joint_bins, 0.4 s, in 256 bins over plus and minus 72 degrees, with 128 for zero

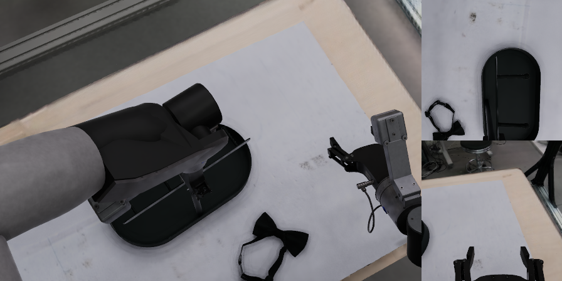R joints -15 13 -1 -106 10 35 3, 470 -225 119, 81 12 -57, 14 -99 -1, 70. L joints -103 16 128 -85 81 -58 7, 410 76 179, 0 0 -100, 89 45 0, 16. Camera 114 84 1173, 34 -5 -94, -14 -99 0

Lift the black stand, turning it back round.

128 128 128 128 128 128 128 255 127 129 128 127 128 127 129 0
